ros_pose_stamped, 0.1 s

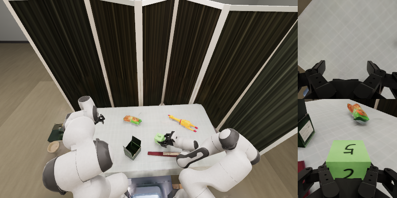R 431 -93 74, 41 72 -56, 87 -50 0, 58. L 437 438 242, 0 0 -100, 77 -64 0, 85. Camera -107 33 1150, 70 0 -72, 2 -100 3
right_pose: {position: {x: 0.4307, y: -0.0932, z: 0.0737}, orientation: {x: -0.764, y: -0.443, z: -0.405, w: 0.235}}
right_gripper: {position: 0.0582}
left_pose: {position: {x: 0.4365, y: 0.4379, z: 0.2418}, orientation: {x: 0.906, y: 0.424, z: -0.001, w: 0.000}}
left_gripper: {position: 0.0847}

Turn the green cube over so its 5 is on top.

right_pose: {position: {x: 0.4276, y: -0.0851, z: 0.0588}, orientation: {x: -0.759, y: -0.437, z: -0.418, w: 0.239}}
right_gripper: {position: 0.0180}
left_pose: {position: {x: 0.4365, y: 0.4379, z: 0.2417}, orientation: {x: 0.906, y: 0.424, z: -0.001, w: 0.000}}
left_gripper: {position: 0.0845}
